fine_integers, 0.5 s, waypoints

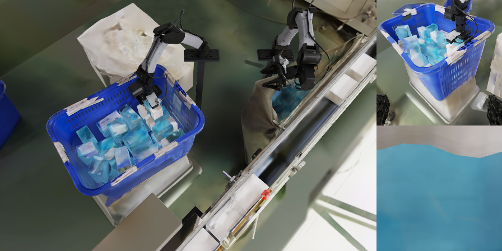R 256 -523 -158, -1 0 -100, 56 -83 -1, 94. L 366 43 200, 1 -94 -33, -98 5 -17, 85. Camera 1169 -313 1303, -46 1 -89, 1 100 0
25594,-52252,-15777,-29990,-9260,203,9400,36622,4337,20017,13474,-16052,11435,8488

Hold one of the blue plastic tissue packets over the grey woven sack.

25585,-52179,-15788,-30056,-9284,25,5234,36576,4335,20023,13493,-16061,11462,8376
